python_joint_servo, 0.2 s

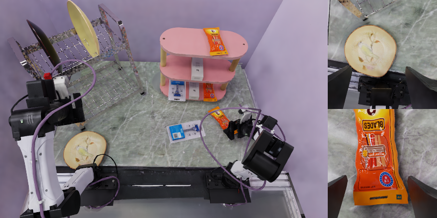R joints -39 79 27 -9 -49 -49, 264 -372 36, 72 40 -57, 44 -89 -7, 86. L joints 9 57 90 -84 -1 0, 174 338 316, 62 11 -78, 17 -99 0, 77. Camera -172 13 941, 52 -2 -85, -1 -100 2
right.servo_j([-0.677, 1.384, 0.471, -0.157, -0.862, -0.860])
right.gripper.move(0.086)
left.servo_j([0.154, 1.001, 1.574, -1.469, -0.013, -0.004])
left.gripper.move(0.077)

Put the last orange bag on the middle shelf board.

right.servo_j([-0.841, 1.431, 0.380, 0.006, -1.191, -0.986])
right.gripper.move(0.087)
